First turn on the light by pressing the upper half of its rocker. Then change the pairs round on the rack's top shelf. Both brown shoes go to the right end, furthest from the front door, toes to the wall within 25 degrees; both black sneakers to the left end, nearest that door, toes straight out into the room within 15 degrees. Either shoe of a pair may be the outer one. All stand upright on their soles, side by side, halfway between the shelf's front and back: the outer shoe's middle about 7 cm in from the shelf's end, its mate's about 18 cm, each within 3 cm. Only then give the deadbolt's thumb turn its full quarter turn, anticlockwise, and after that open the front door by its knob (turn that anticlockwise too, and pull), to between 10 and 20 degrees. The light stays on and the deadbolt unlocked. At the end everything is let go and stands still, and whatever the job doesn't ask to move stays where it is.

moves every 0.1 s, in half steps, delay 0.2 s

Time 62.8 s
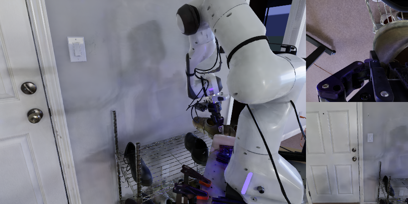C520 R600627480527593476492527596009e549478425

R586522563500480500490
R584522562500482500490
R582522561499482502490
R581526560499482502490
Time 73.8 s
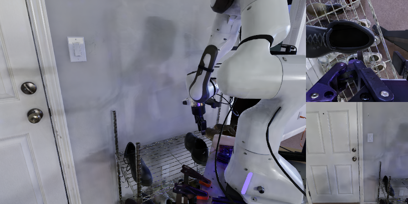C520 R571628475519598494507493400049e578467422

R499506502
R499506502
R504530500495498501500
R511552497490498501500
R517574498486498501500
R521586500483498502500
R521592503481496501500
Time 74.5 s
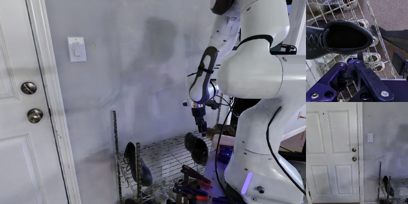C520 R572631474520598492506491401049e579470424

R521594503480496502500
R520594502480496502500
R518590501482496503500
R510568503485498505500
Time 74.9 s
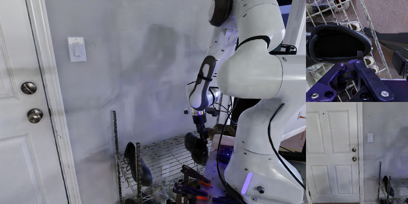C520 R575643472522596484506482402049e580479431

R507558504490498506500
R505550503494498506500
R506544501494498506500
R504540500497498505500
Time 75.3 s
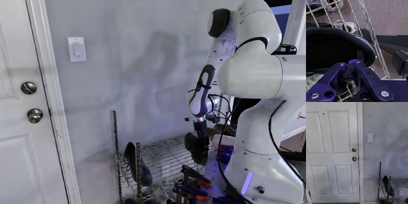C520 R577653471522595478506476403049e581488436

R501530505497498505500
R500526507499496506500
R498524508499496506500
R499524506500496507500
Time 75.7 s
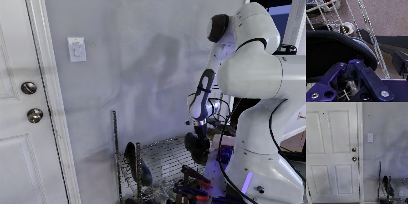C520 R579658469522595476506475403049e582492438

R499526506501496505500
R499526506501496505500
R498524508501496505500
R497518510503496506500
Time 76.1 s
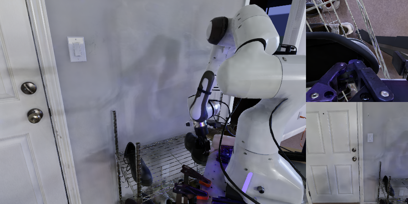C520 R579660469522594475505474404049e582494439

R496514511503496506500
R495510513503496506500
R493508512503496506500
R493508512503496506500
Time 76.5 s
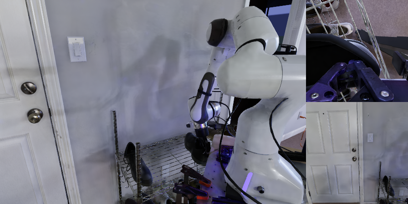C520 R580662468522594475505473404049e582496439

R493508512503496506500
R495508509501496505500
R497506505
R498504503
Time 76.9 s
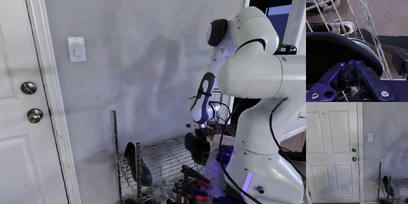C520 R579663469521595477507475403049e582496439

hold
hold
hold
hold
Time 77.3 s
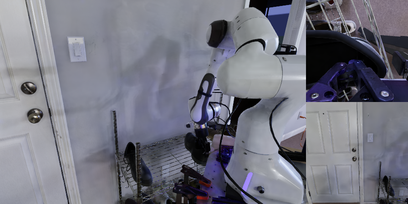C520 R579663470520595477508475404049e582497439

hold
hold
hold
R499498497500500500460
R499498497500500500460
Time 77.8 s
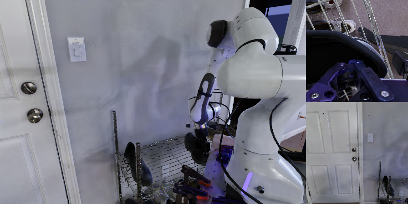C520 R579663470520595477508475403049e582497439

R499498497500500500460
R499498497500500500463
R499496497500500500473
R499496497500500500482
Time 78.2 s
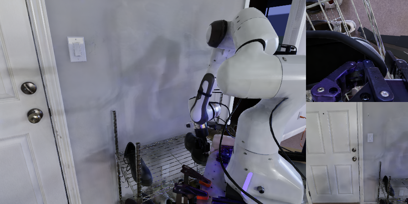C520 R579663470520595477508475403017e583497439

R498496499500502500484
R498496499500502500484
R498474499500502500484
R499450497
R501414498
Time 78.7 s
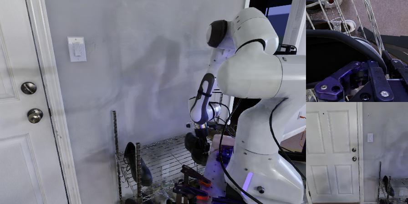C520 R579663470520595477509475404015e583496439

R507382500499502497486
R507354500499500497486
R506338497498498496486
R507332492498496496490
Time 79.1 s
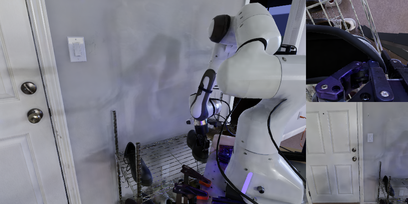C520 R578654471518596477507476403014e584489436

R508334486498496496490
R507374483498496496490
R507416483499496495490
R507452483498496496490
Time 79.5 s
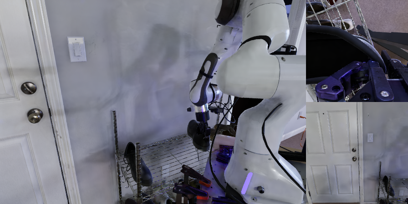C520 R578635472518596477506476403014e586476428

R504474486
R503480490
R502480497
R502480501
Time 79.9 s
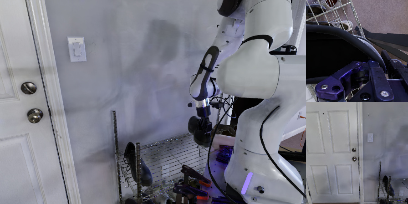C520 R579631470519595477507475403014e585471424

R503482502
R502486501
R503494499
hold
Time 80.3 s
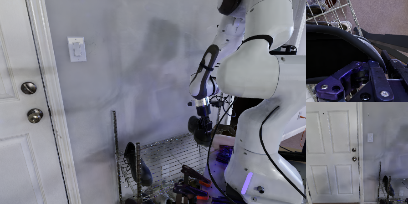C520 R579629470520595477508475404014e585470423

hold
R500504500
R499504502
R499504502
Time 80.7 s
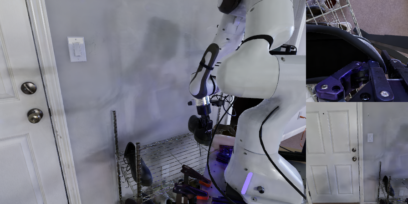C520 R579628469520595476508474404014e585469423

R498504503
R498504503
R498504503
R498504503
R468504495501514503490
R439504490500528507490
R414504485501538505490
R403506483501544503490
R401508484500546500490
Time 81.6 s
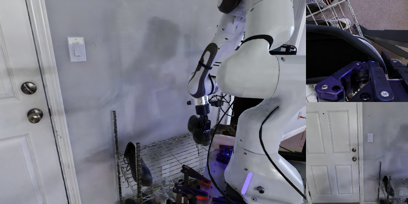C520 R575628469516595475502474403014e584469423

R401508484499548497490
R400508489500548496490
R400508493500550496490
R400508502500550496490
